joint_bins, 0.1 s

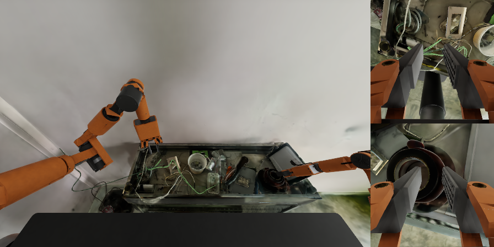R joints 105 -44 -76 -107 55 107 -9, 364 -514 137, 32 10 -94, 26 -96 -2, 28. L joints -141 -92 146 -109 -55 129 -107, 408 152 288, 0 0 -100, 35 -94 0, 27. Torso joints 120. Base. Camera 56 0 795, 73 0 -69, 0 -100 0

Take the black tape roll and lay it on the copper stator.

137 130 128 128 132 139 131 102 128 128 128 128 128 128 128 103 128 128 128 128
